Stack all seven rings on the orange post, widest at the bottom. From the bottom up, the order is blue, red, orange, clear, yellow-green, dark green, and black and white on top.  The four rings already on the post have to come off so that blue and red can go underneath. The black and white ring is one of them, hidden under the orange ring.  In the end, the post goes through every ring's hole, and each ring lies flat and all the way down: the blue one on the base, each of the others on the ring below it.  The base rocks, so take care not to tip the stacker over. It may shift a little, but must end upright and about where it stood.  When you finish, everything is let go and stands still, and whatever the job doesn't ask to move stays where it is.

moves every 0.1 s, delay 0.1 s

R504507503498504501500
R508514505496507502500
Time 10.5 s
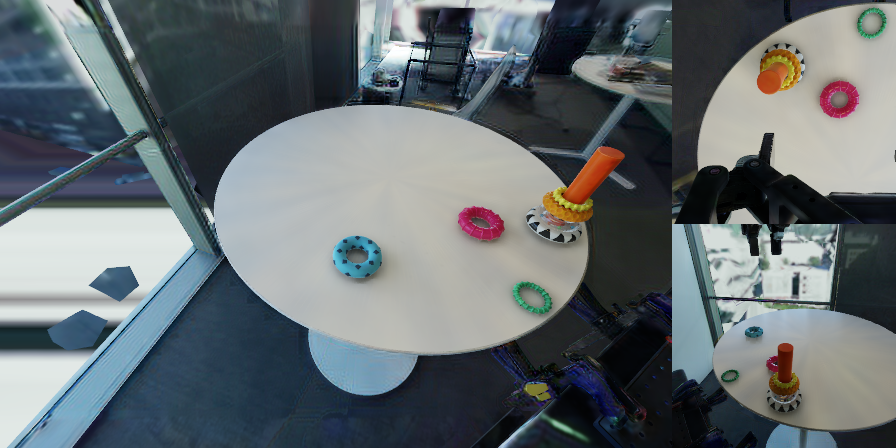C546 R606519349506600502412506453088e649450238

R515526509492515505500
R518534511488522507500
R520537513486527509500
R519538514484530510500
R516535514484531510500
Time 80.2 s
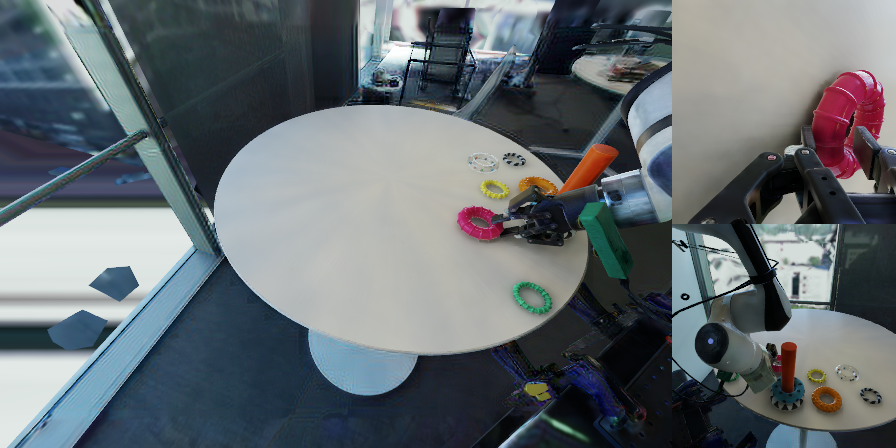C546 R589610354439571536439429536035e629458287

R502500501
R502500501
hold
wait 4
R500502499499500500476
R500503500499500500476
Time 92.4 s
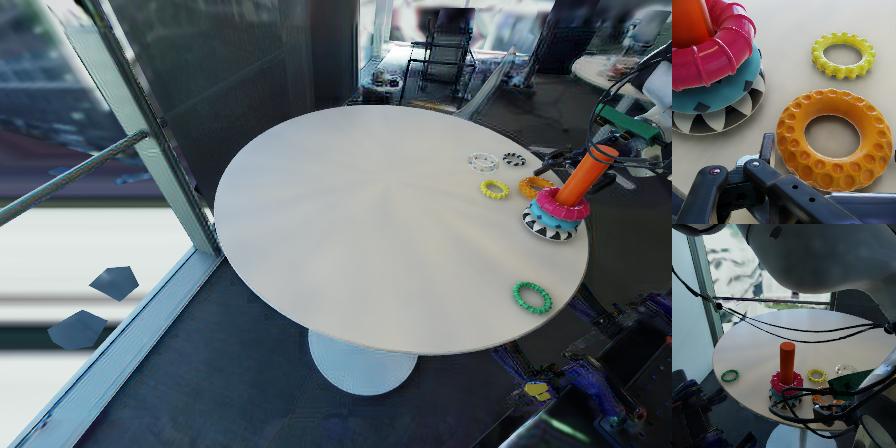C546 R631611388419556484483504599088e646490321

R499507502504500499500
R499506502504500499500
R499506502504500499500
R499506502504500499500
R499505501503500499500
R499503500
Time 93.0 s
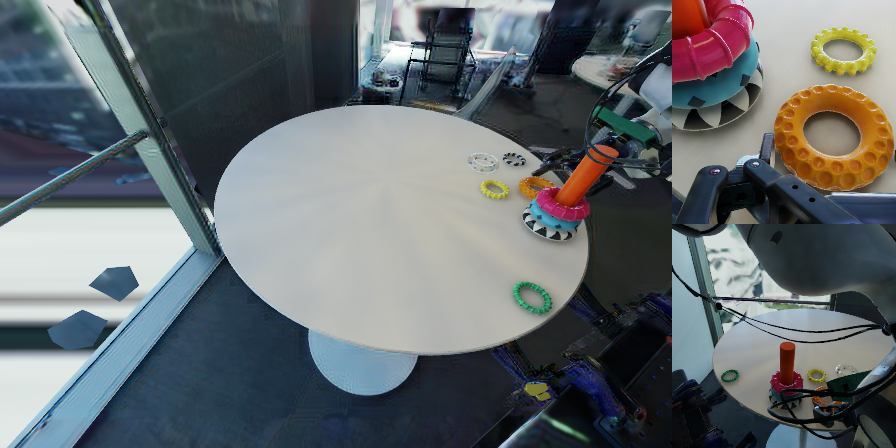C546 R630613388419557485483501599088e646490321

hold
hold
R501498500
R501497500
R501497500
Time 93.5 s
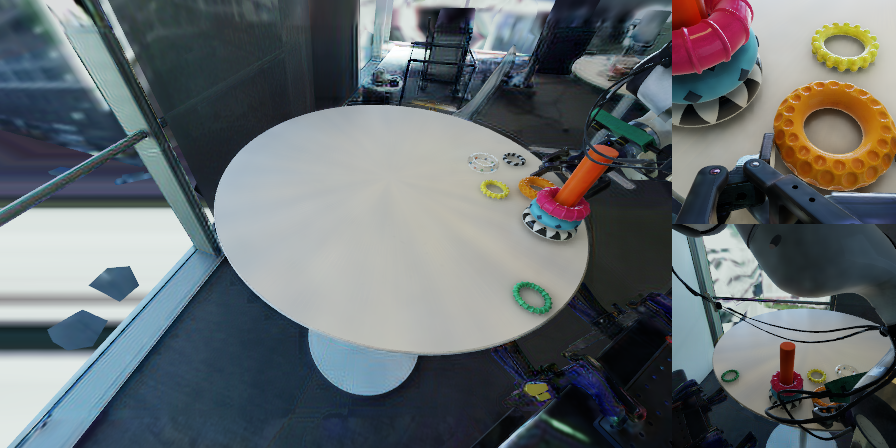C546 R631613388420558486483500599088e646490321

R500497500
R499497500
R499497499
R499498499
hold
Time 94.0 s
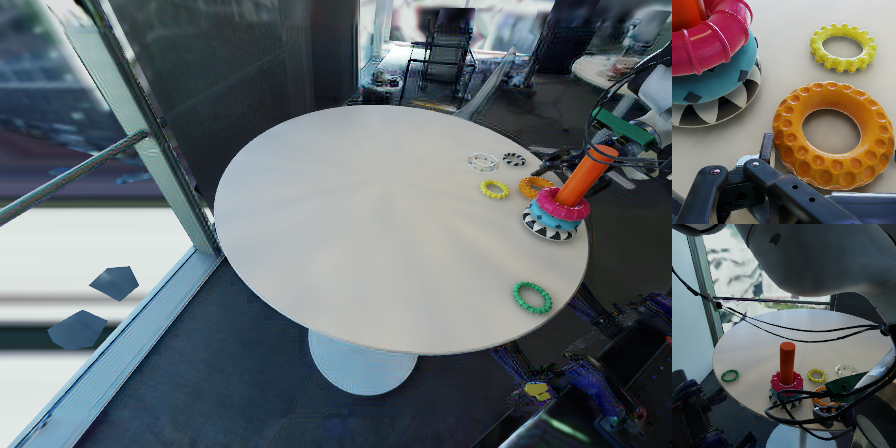C546 R630613388419557486483500599088e647490321

hold
hold
hold
R500501500500500500470
R500500500500500500470
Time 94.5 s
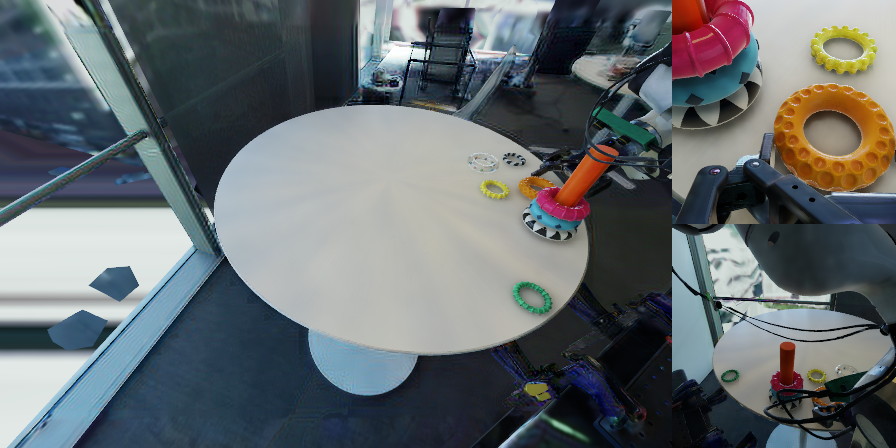C546 R630613388419557486483500599085e647489321

R500500500500500500472
R500501500500500500480
R500501500500500500482
R500501500500500500482
R500501500500500500482
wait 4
R500489500
R500477500
R503453500
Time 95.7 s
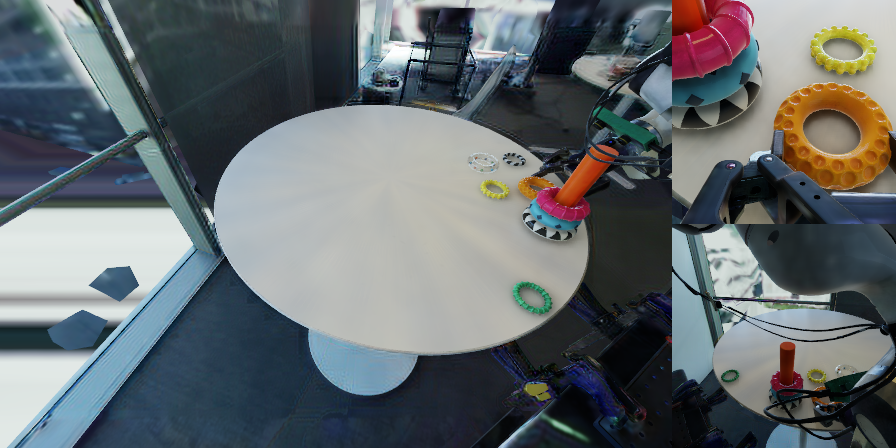C546 R630612388419557487484500599075e647487319

R505431500
R509412494
R511401488
R511399478497499500490
R509401470496499500490
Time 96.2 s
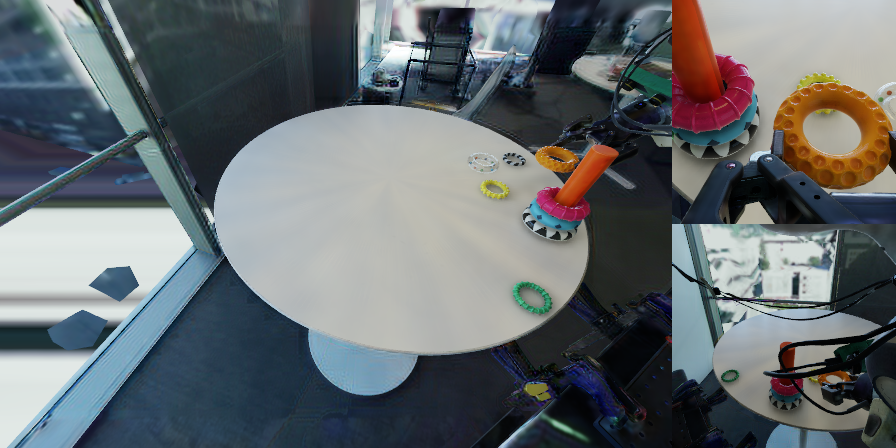C546 R633585390419558488484497599075e647475309

R503413459496499500490
R498424452496500500490
R489447445496500500490
R481466441496500500490
R474489441497499500490
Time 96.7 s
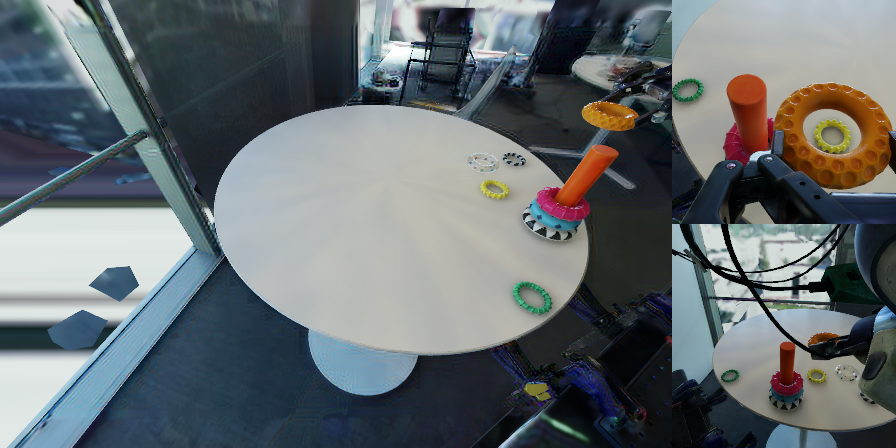C546 R633559377419557487483498599075e648460291

R471506445
R476513456
R481513466
R490507479
R497502489
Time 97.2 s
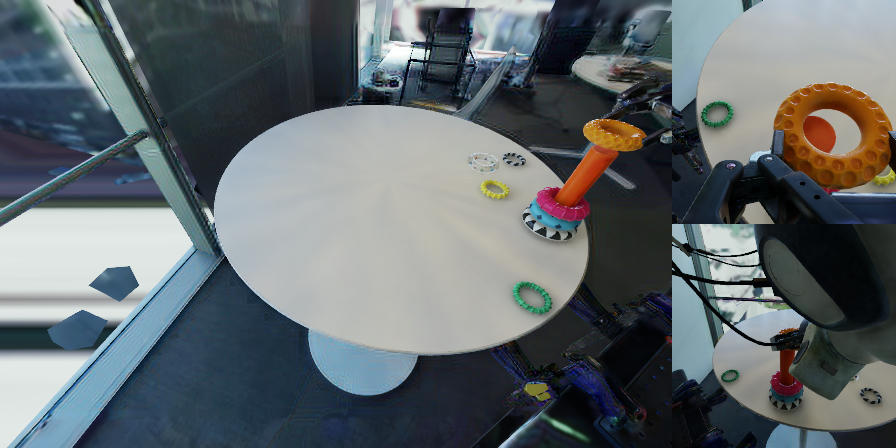C546 R623562361419556486483501599075e647454280

R501498496
R503497499
R503497500
R503497500
R503498500
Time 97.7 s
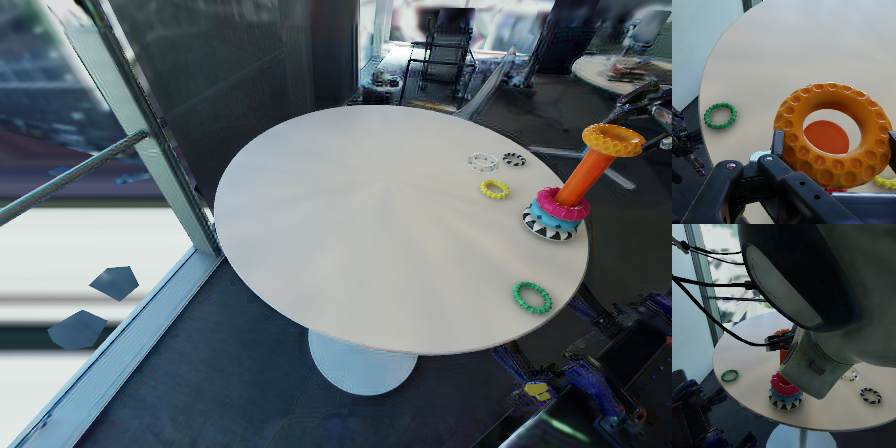C546 R623562360419557486483500599075e647453278

R502498500
hold
hold
hold
hold
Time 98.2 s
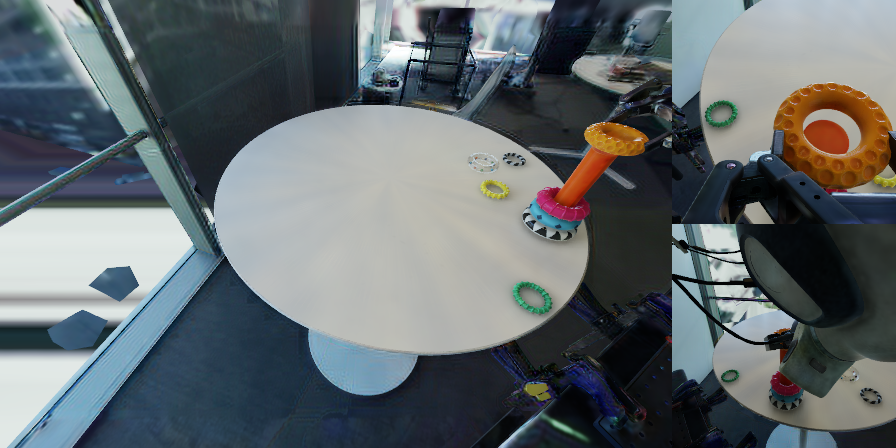C546 R624562360419557486483499598075e647453277

hold
R499502501
R497504502
R497510502
R497515502
R498524501
R498531502
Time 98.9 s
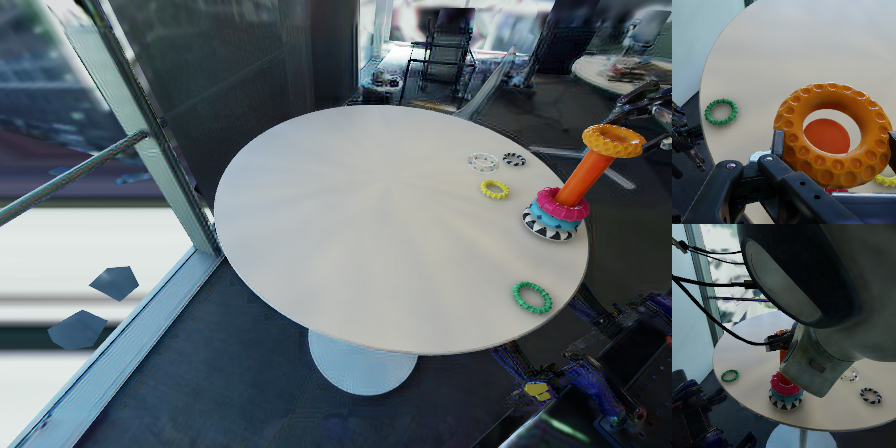C546 R623564360420558486482500598075e646454279

R497543502
R496553503
R495558503
R495560503
R495551503
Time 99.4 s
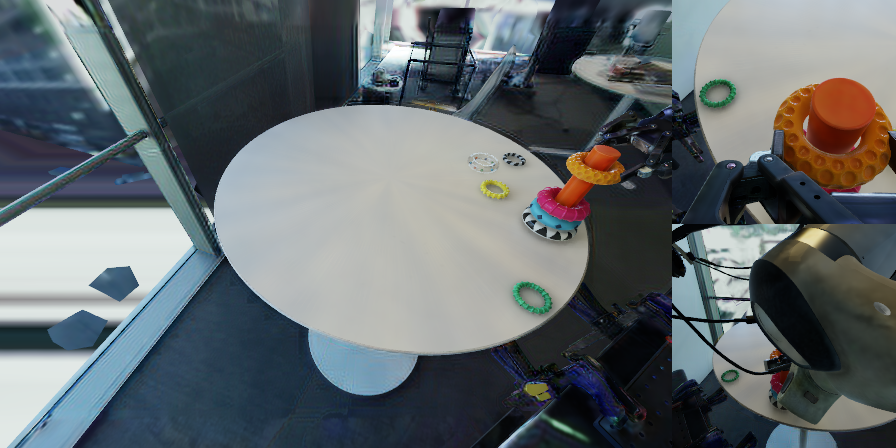C546 R623580359421559485482501598075e645457287

R496541503
R497529504
R497521506
R497513507501502502490
R497508508501502502490
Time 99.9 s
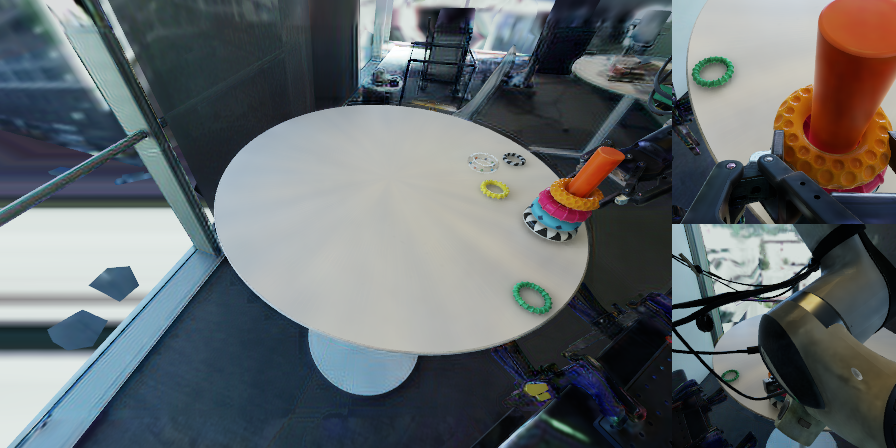C546 R623591357421559484482501598075e644461294

R497506508
R498505507
R497504507
R498504506
R500503504
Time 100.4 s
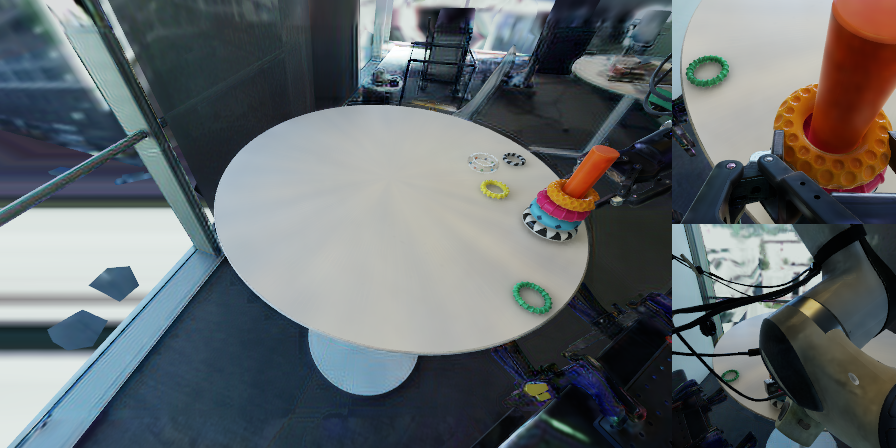C546 R622592358420558486483501599075e644462295

R501502503
R501501502
hold
hold
hold
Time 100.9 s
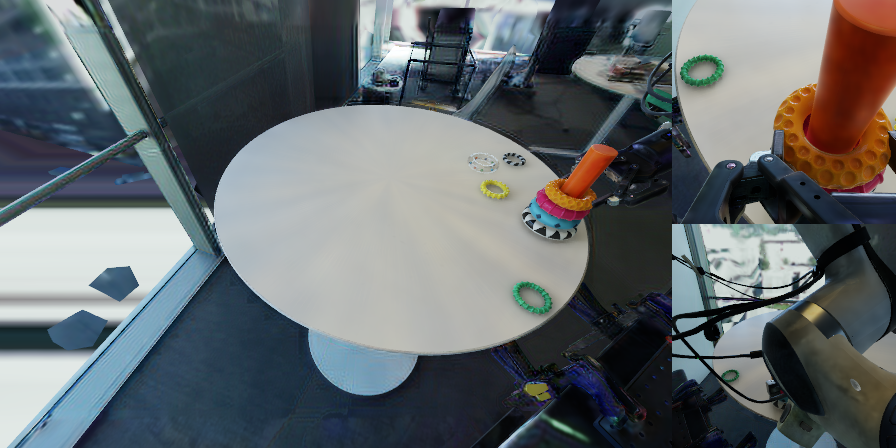C546 R622592359420558487484500599075e644463296

hold
R507497500500499501514
R515493501500499501513
R522489507499499500513
R526484510499499500506
R526479527
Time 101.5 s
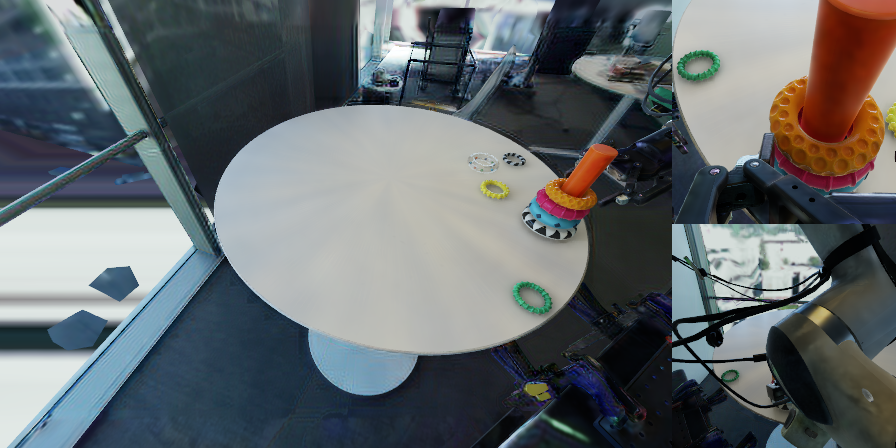C546 R627592362419558488484499599088e645464299

R524476543
R513484561497498500500
R502494573496497499500
R483511577495497499500
R468524579495497500500
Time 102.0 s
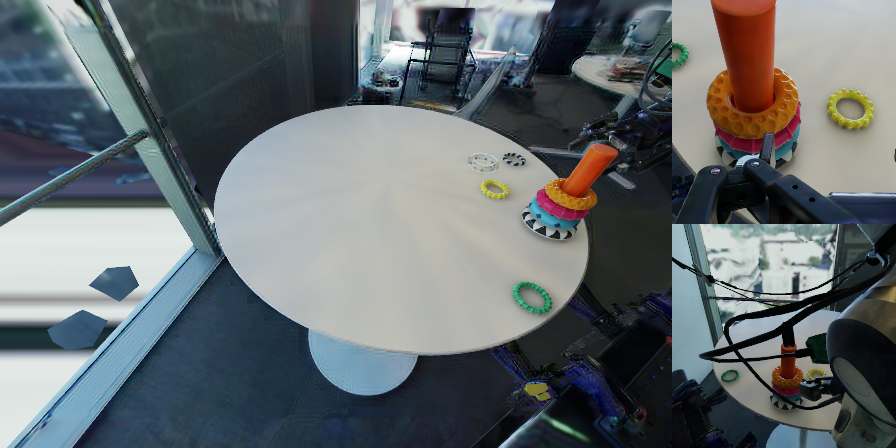C546 R630587387419558489484496599088e646474309

R457533575495498501500
R454537572495498501500
R460532564496499500500
R467527559497499499500
R477516548497500499500
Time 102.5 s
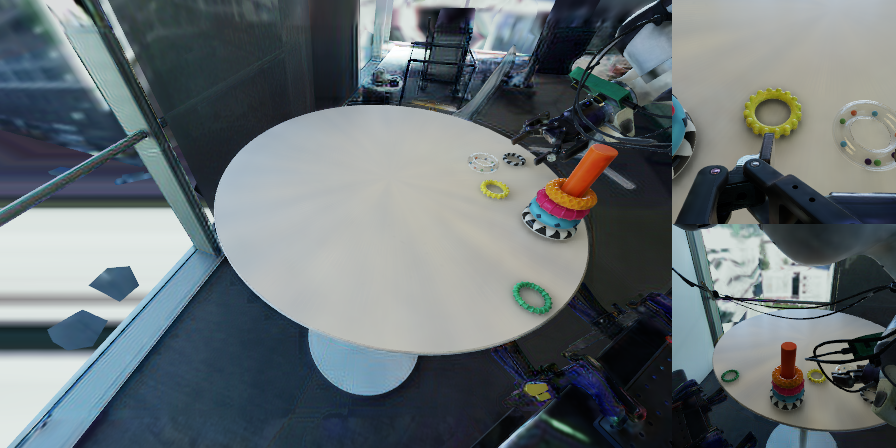C546 R614601410419557486481498598088e644493323

R484509539
R492501525
R497495515
R499491508
R499489504
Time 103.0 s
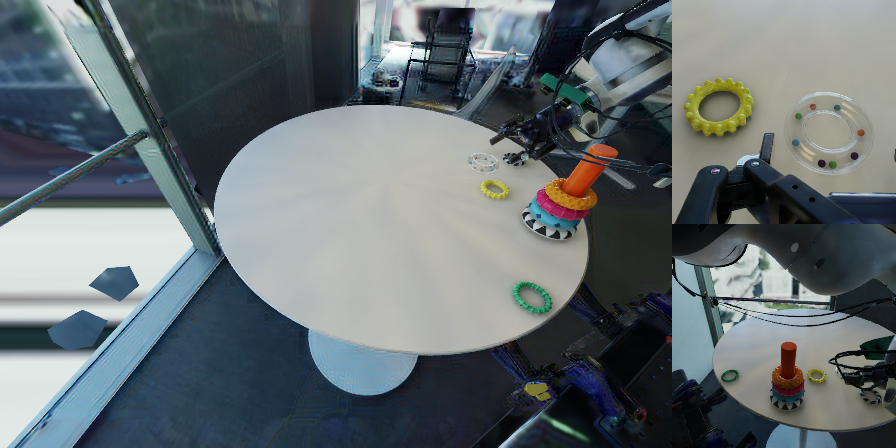C546 R611605418420558486481498598088e644502327

R499488502
R498489501
R498491500
R499494499
R500497498
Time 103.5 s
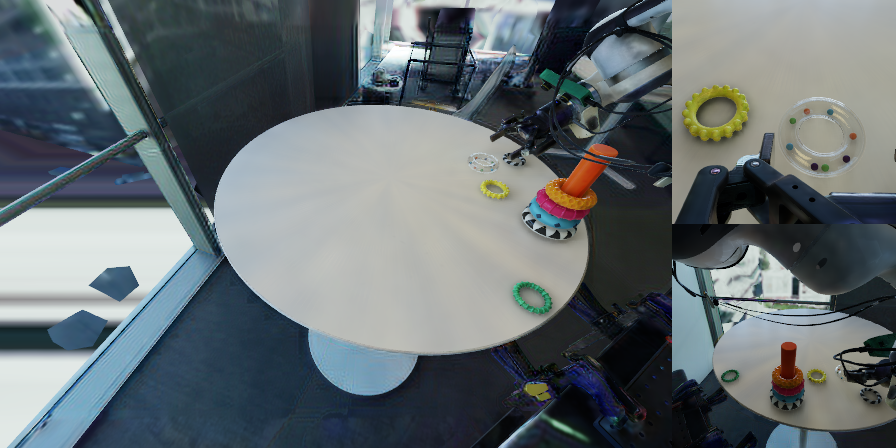C546 R611603419419557485482500598088e644503327

R501498498
R501499498
R501499498
R501499498
R501499498
R501499498
R501500498
R501500498
R501500498
R500500498
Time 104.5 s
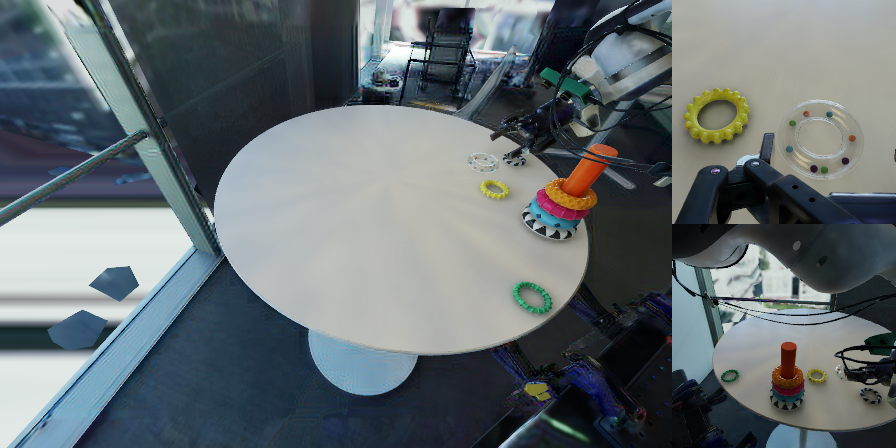C546 R611602418419557485482500598088e644503327

hold
hold
hold
hold
hold
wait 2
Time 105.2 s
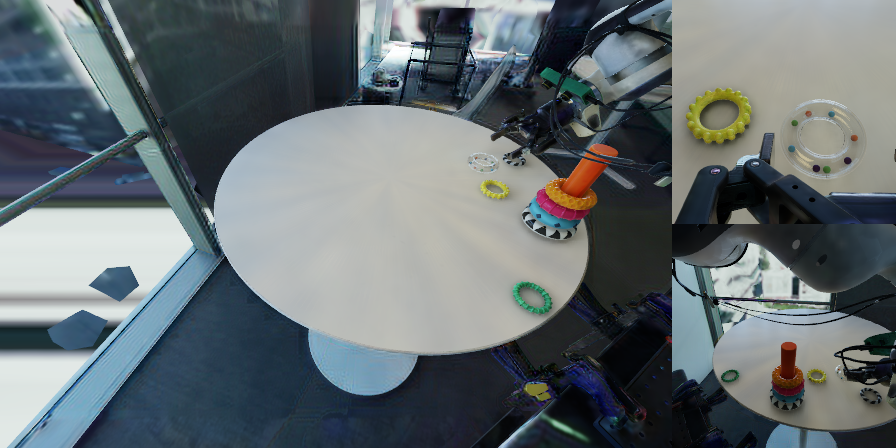C546 R611602418419557485482501598088e644502327

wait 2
R496507500
R491514499
R487521499
R485527500
R486528503
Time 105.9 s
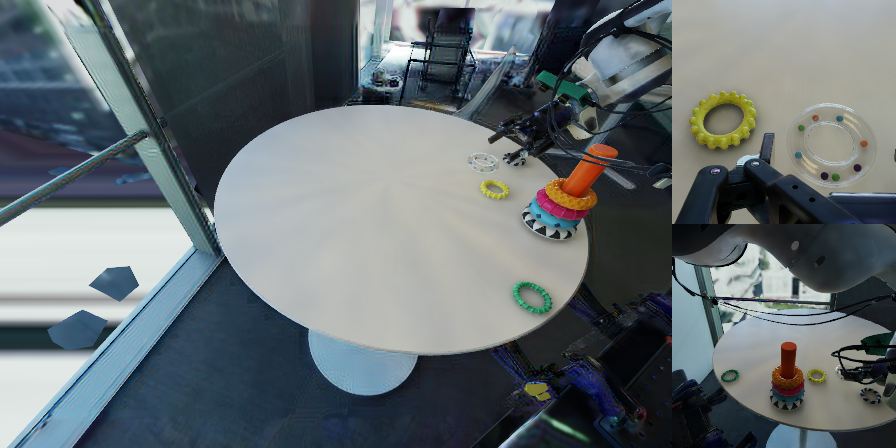C546 R608605416420557483481503598088e643503327

R488526505
R491523507503501500500
R493520508504501501500
R496515509504501501500
R497514510504501501500
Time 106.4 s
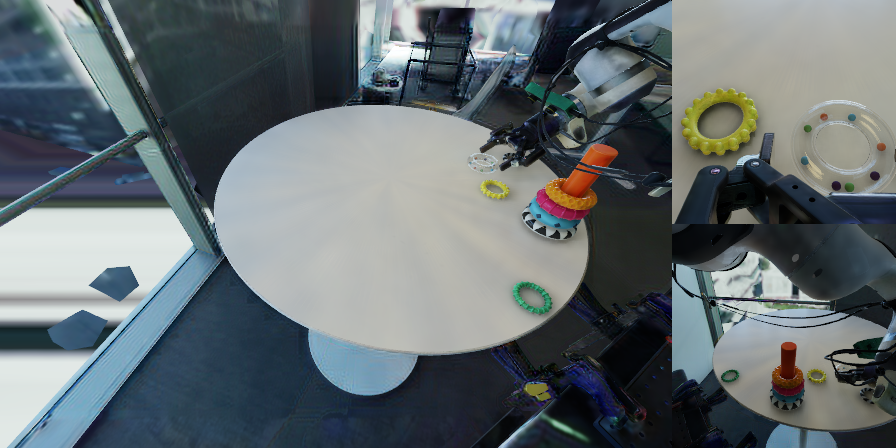C546 R605609414420557482480504598088e641505328

R498513510504502501500
R498513510504502501500
R498513509504502501500
R498513509503502501500
R498511507503501501500
R498506506
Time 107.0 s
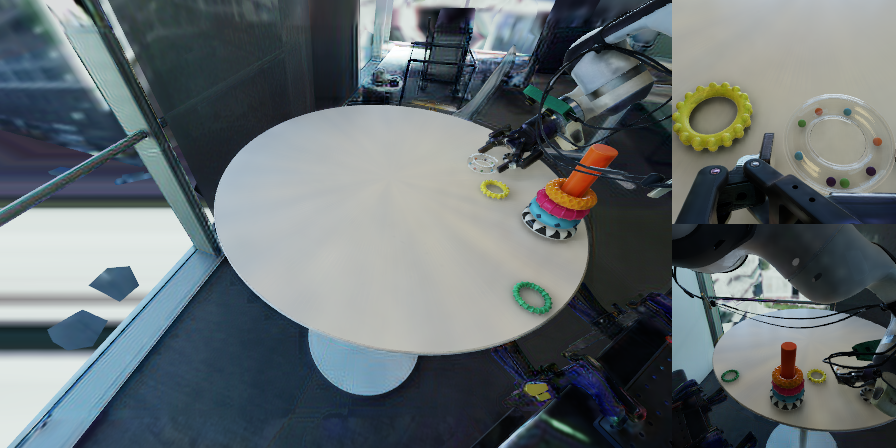C546 R605613415420558484481502598088e641505328

R500500506
R500496506
R501495505
R501496503
hold
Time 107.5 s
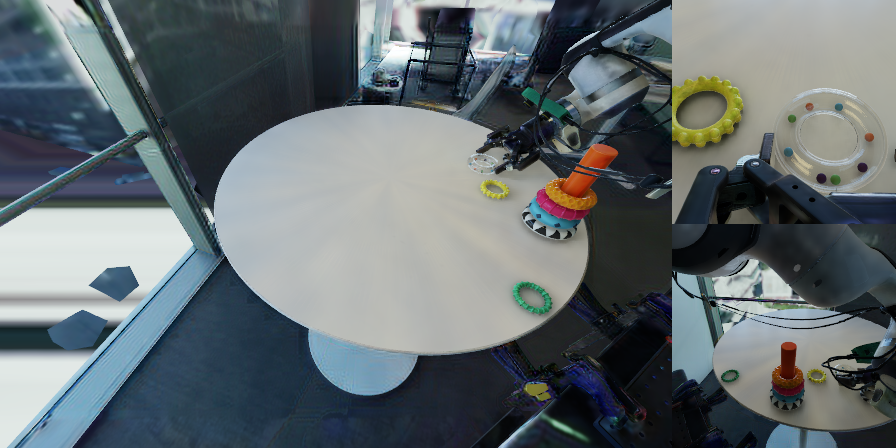C546 R605613417420558485481499598088e641507329

hold
R499501498
R499501498
hold
hold
hold
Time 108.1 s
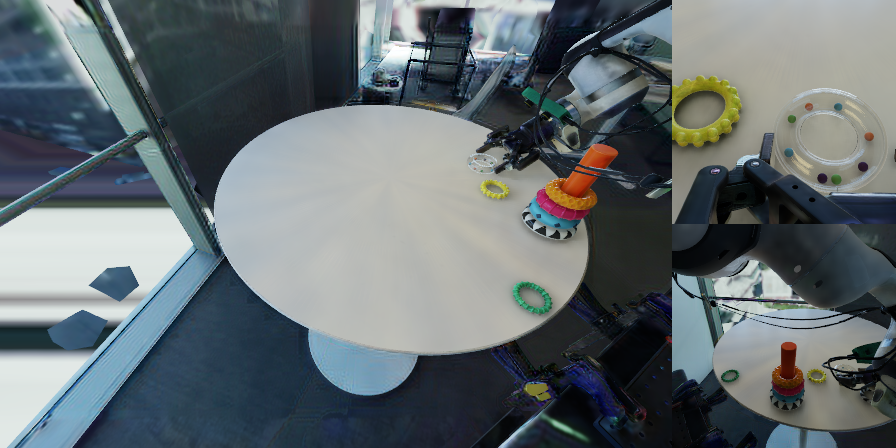C546 R604613417419557485481500598088e642507329

R500498499
R500499499
R500499498
R500499498
R500499498
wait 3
R501500499499500500472
R501500499500500500472
R501500500500500500475
R501500500500500500478
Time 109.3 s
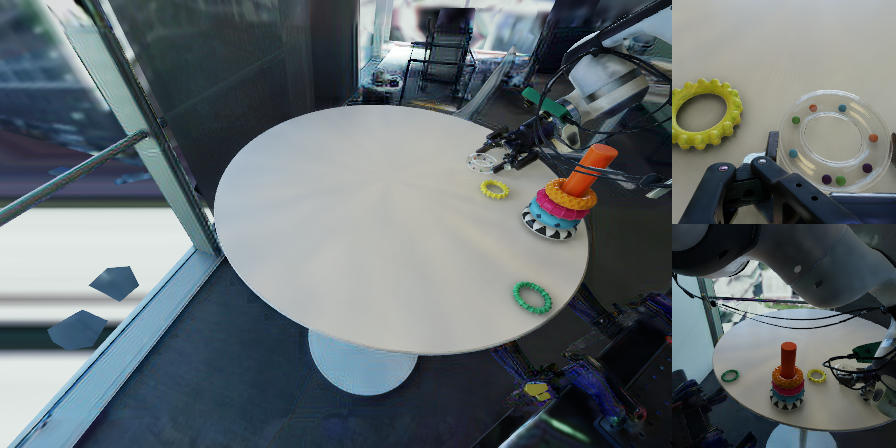C546 R604613417419557485482500598082e642506329

R501500500500500500478
R501500500500500500478
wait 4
R499491499
R499481499
R502463492
R504447486
R509431472
R512421459
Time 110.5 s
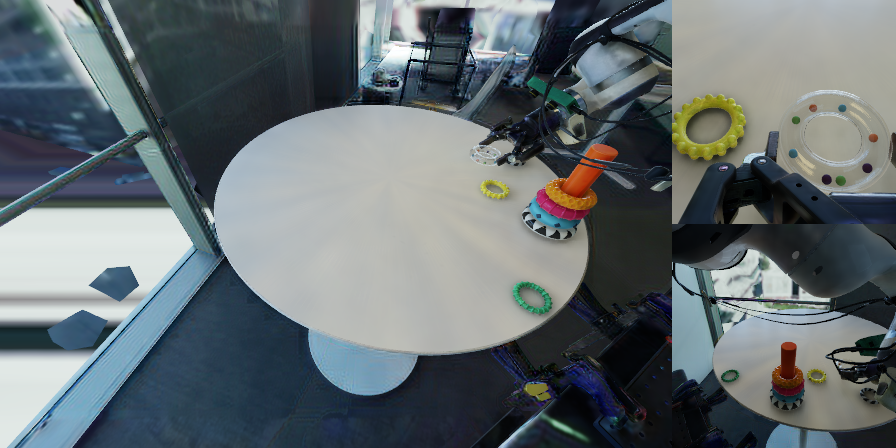C546 R605602416419556484481500598082e642499325

R515417446
R515418437
R514423428
R513428423
R513436416500503499490
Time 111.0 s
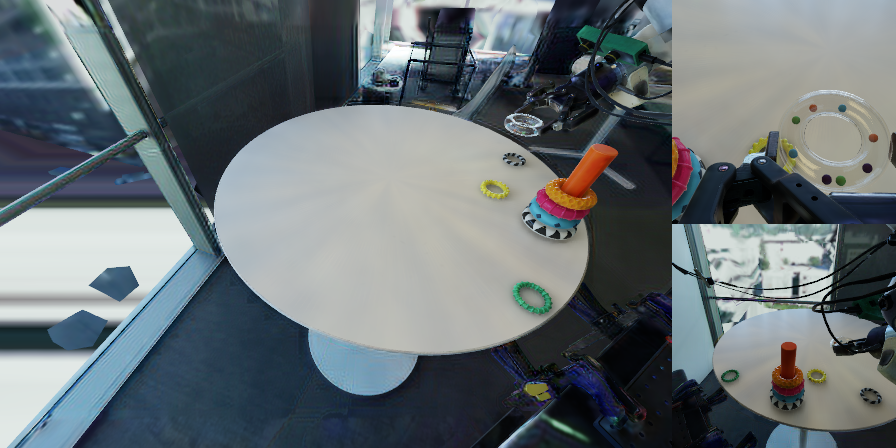C546 R613573401419557483480500598082e644476310

R514442413500503499490
R513455411
R513466411
R509488420
R506505431
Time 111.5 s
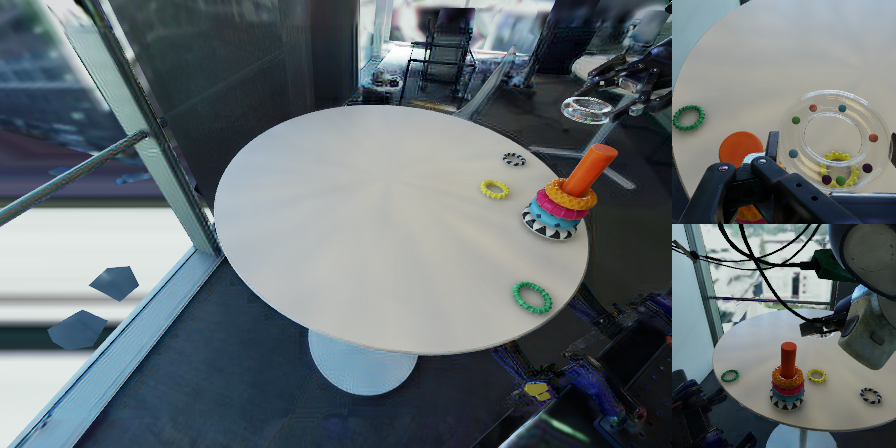C546 R620556374420557484481502598082e646458288

R502517449
R501524464503502500490
R499519478504501499490
R499512488504501499490
R499506494504501499490
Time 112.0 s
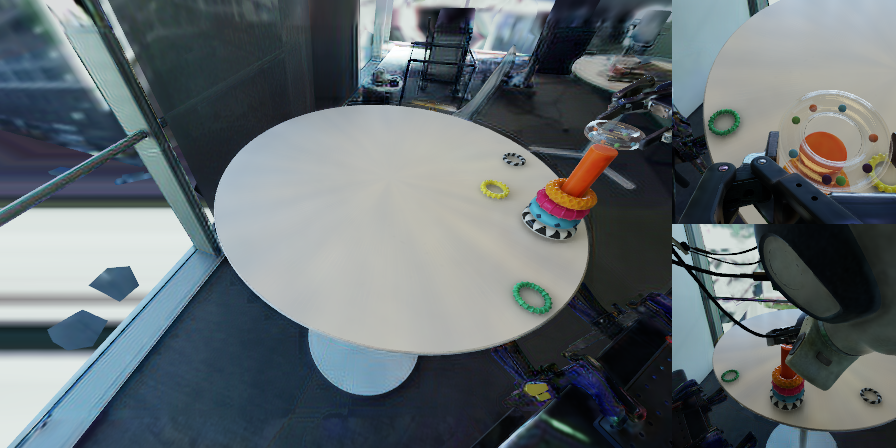C546 R621561361419556483482504598082e647454279

R500502497505501499490
R500502497505501499490
R500502497505501499490
R499501497504501499490
R498500497
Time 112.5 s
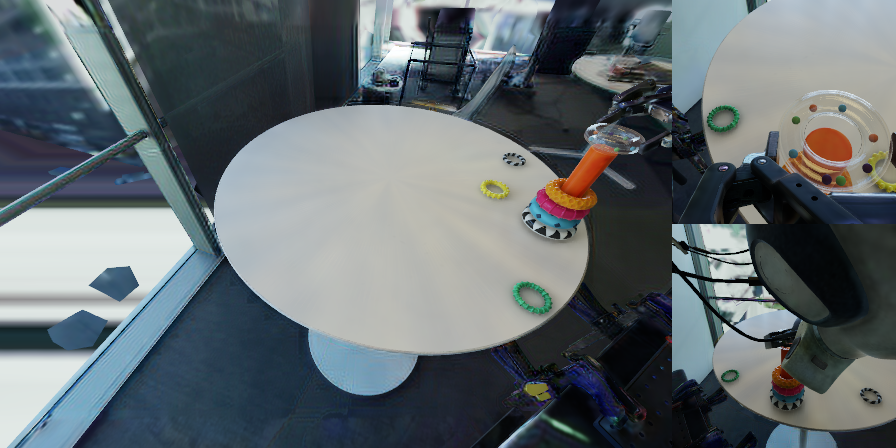C546 R622562360419557485482501598082e647453278

R498500499
R498500500
R498501501
R499501502
R499501502
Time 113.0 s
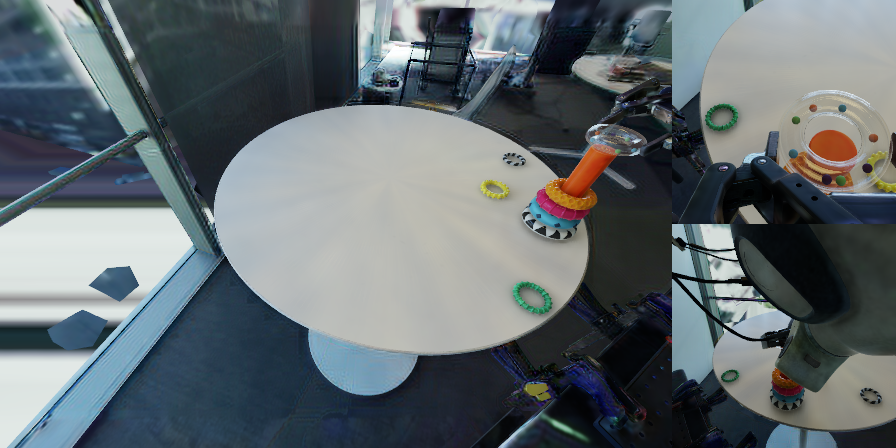C546 R621562359419558486483500599082e647453275

R500501502
R500501502
R500501502
R500501502
R500501502
R501501502
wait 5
